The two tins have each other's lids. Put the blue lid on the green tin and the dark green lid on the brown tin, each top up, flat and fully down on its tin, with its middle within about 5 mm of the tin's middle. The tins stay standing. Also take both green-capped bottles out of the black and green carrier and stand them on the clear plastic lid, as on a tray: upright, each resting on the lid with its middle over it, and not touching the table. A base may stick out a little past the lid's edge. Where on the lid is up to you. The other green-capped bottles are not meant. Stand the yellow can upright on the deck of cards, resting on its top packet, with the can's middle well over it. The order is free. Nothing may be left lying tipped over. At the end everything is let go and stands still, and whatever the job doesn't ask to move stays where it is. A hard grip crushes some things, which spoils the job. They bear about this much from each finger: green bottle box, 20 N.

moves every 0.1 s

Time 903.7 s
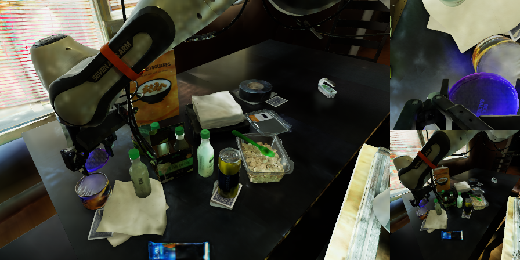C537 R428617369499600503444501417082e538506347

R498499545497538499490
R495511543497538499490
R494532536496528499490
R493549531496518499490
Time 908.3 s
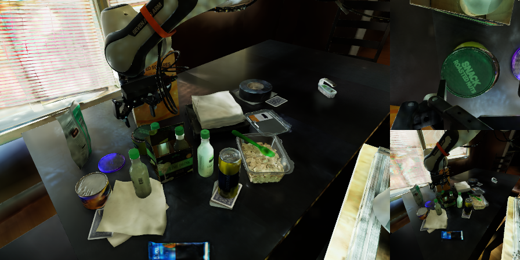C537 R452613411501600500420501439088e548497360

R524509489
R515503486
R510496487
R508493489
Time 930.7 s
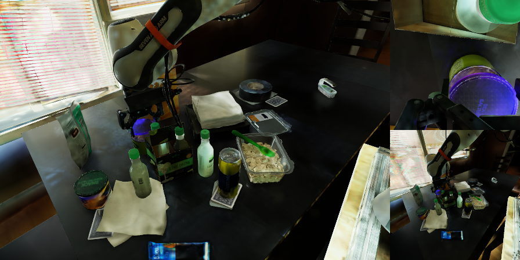C537 R453620407500600500416500445081e548498360

hold
hold
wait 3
R502505499
R503509498
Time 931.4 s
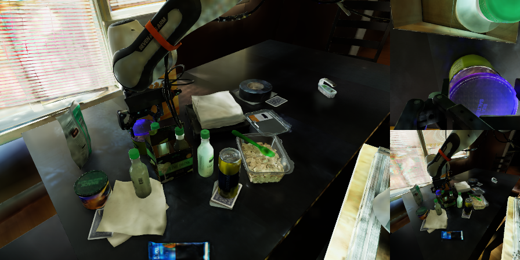C537 R453620407500600500416500445081e548498360

R504511498
R503512499
R501511500
R500509501
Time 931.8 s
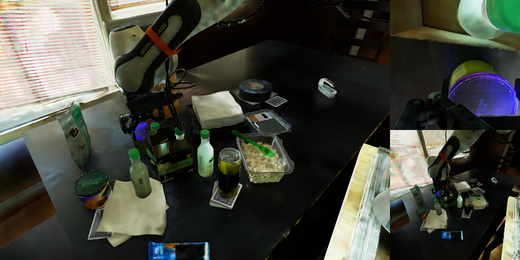C537 R455624406501600499416501445081e547500361

R499508501
R498507501
R498506502
R498505502
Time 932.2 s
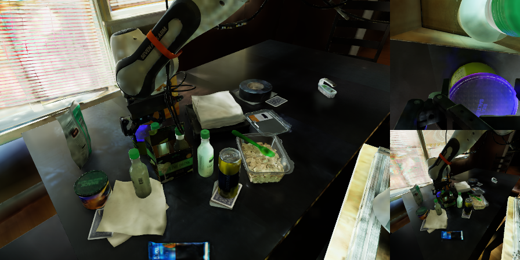C537 R455626406501600499416500445081e547501361

R498503502
R498502502
R498501502
R498501502
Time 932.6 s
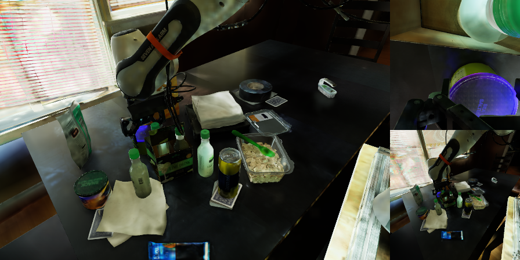C537 R455626406501600499416500445081e547501361

R498501502
R499501502
hold
hold
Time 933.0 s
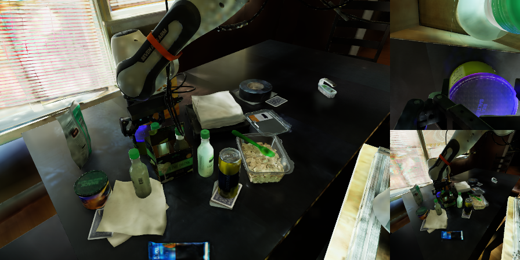C537 R454626406500600499416500445081e547501361

hold
hold
hold
R501500501501500500514
R501500501501500500508
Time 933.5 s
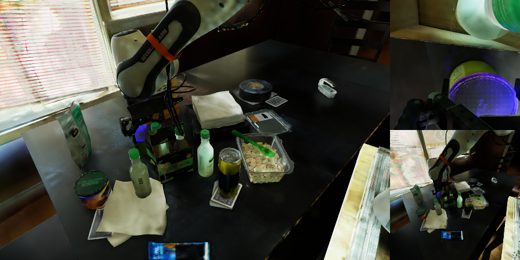C537 R454626406500600499416500445083e547501361

R501500500500500500508
R502501500
R503493498
R504486496
R506468493
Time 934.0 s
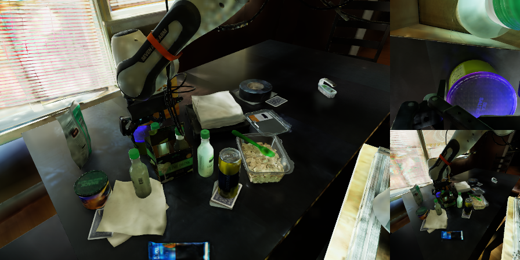C537 R454626407500600500416499445088e547500361

R508451491
R516429482500500499464
R524414473499501498464
R536416461498507497468
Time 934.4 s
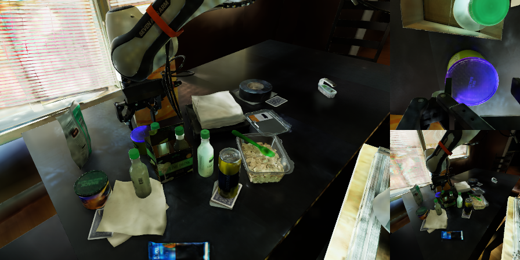C537 R453609405498600501417499445070e551490358

R544424452498514497478
R546446451498517497488
R545464453498517498500
R536481465498512498500
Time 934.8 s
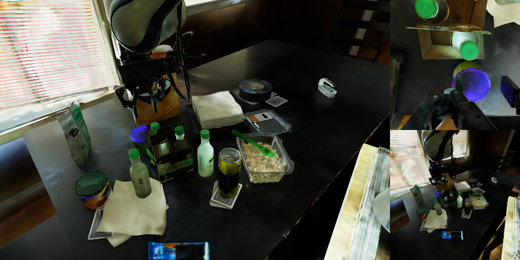C537 R461593395499600502410500455052e560476350

R526490477498508498500
R516495487498506499500
R510496492498505500500
R507496493498504501500
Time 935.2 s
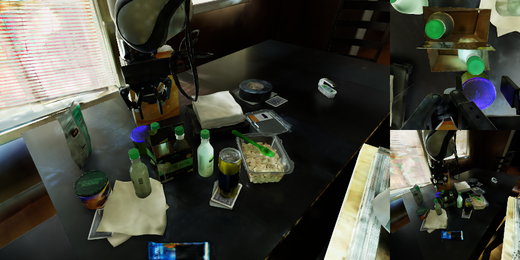C537 R465592392501600501409501459052e563472348

R505495493499503501500
R505494494
R503495495
R502497497
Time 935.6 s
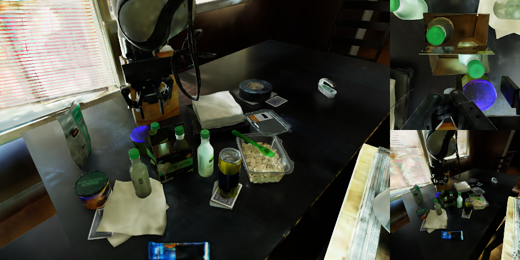C537 R466591390500600500408500461052e564471347

hold
hold
R499502501
R498501501
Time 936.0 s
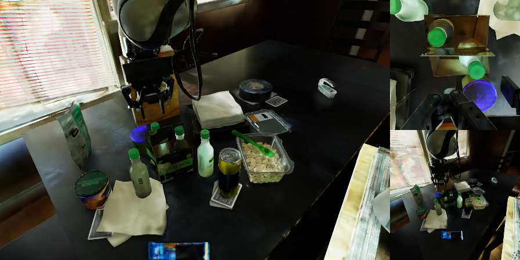C537 R467591390500600500408500461052e564470347

R498501500
R498501500
R498501500
R498501501
R498501501
R498501501
R499511501
R500520500
R500521500500501500500
R500524500
R500522500
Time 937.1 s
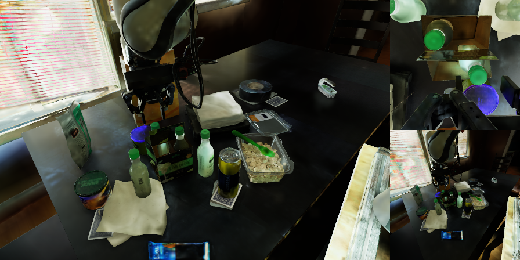C537 R467596390500600500408500461052e563472348

R500519500
R500515500
R500513500
R500512500
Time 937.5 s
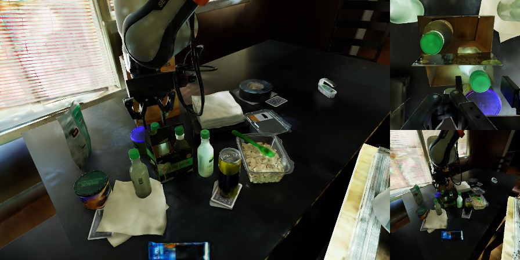C537 R467600390500600500408500462052e561474349

R500511500
R501511501
R501511501
R501510501
